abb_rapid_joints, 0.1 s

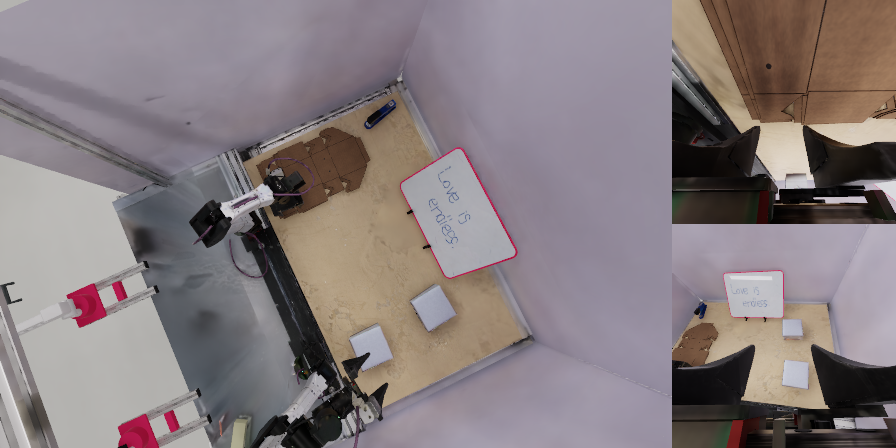R joints 16 47 94 -58 11 6, 196 -277 454, 97 8 -21, 7 -100 -6, 89. L joints 10 70 35 -54 0 -77, 164 296 36, 0 0 -100, 100 -6 0, 70. Camera 236 43 1490, 4 8 -100, 89 -45 0
T_ROB_R: MoveAbsJ [16.4,46.5,93.7,-58.4,11.3,5.7], vmax, fine, tool0;
T_ROB_R: g_MoveTo 89.0;
T_ROB_L: MoveAbsJ [9.6,69.8,34.8,-54.2,-0.1,-77.2], vmax, fine, tool0;
T_ROB_L: g_MoveTo 70.1;

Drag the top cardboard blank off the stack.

T_ROB_L: MoveAbsJ [9.2,70.6,32.5,-50.9,0.0,-77.5], vmax, fine, tool0;
T_ROB_L: g_MoveTo 71.2;
